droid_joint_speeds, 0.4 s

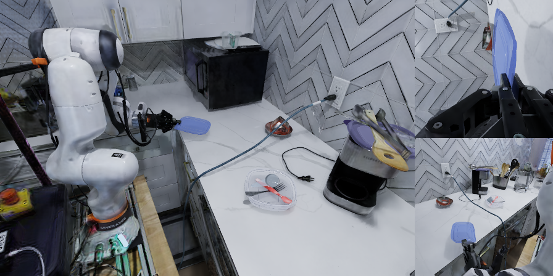R joints 60 11 14 -140 -80 86 69, 362 302 71, 89 -46 -9, -3 14 -99, 9. Camera 109 -551 589, 35 74 -57, 90 -44 -2

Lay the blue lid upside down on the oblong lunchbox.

[-0.21, -0.18, -0.12, 0.39, 0.37, 0.27, -0.22, 1.00]
